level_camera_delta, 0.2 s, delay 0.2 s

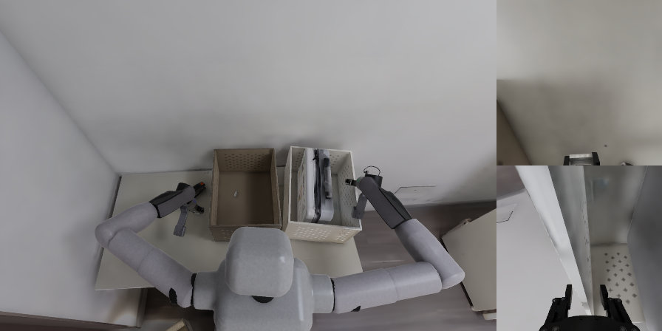R 472 1066 599, 13 83 54, -97 0 23, 39. L -267 1244 535, 4 99 15, -97 0 24, 30. Camera 1286, -1 84 55, 100 1 0

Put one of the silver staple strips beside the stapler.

R500500500500500500501 L499528499500500500470
